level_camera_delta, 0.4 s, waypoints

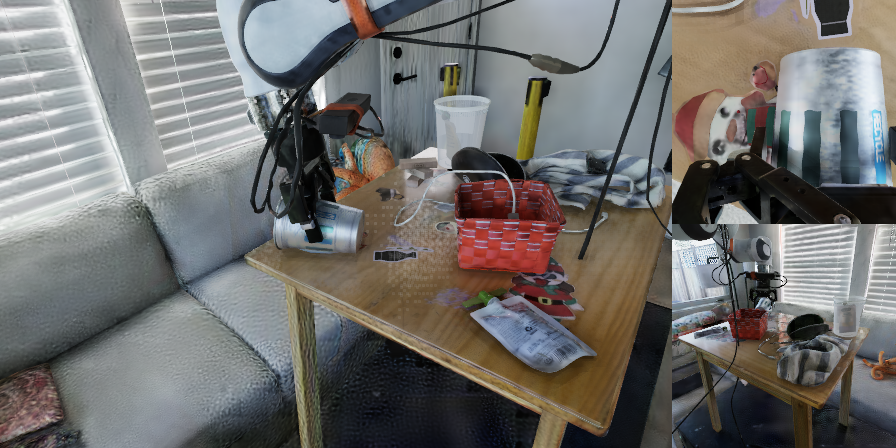R -39 308 560, 22 97 -6, -25 0 -97, 88. Camera 346, -4 48 88, 100 7 0

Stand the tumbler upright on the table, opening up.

R500500501500500500496
